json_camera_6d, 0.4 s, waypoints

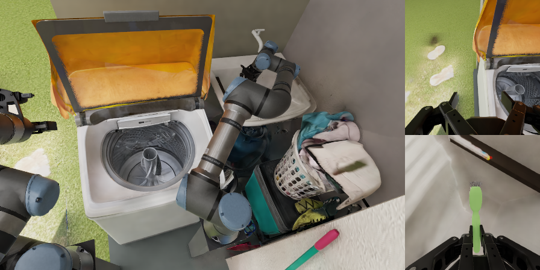R 249 -284 1435, -38 60 70, -69 -69 21, 16. L -532 -17 733, -27 -1 96, 95 -15 27, 87. Camera 1818, 15 -54 -83
{"right": {"position": [0.249, -0.284, 1.435], "rotation": [-0.613, 0.402, -0.680, -0.691, -0.690, 0.215], "gripper": 0.016}, "left": {"position": [-0.532, -0.017, 0.733], "rotation": [-0.146, -0.988, -0.049, 0.951, -0.154, 0.268], "gripper": 0.087}}

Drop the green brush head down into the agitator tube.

{"right": {"position": [0.263, -0.296, 1.400], "rotation": [-0.613, 0.402, -0.680, -0.691, -0.691, 0.214], "gripper": 0.000}, "left": {"position": [-0.555, -0.017, 0.700], "rotation": [-0.167, -0.985, -0.038, 0.946, -0.170, 0.275], "gripper": 0.088}}
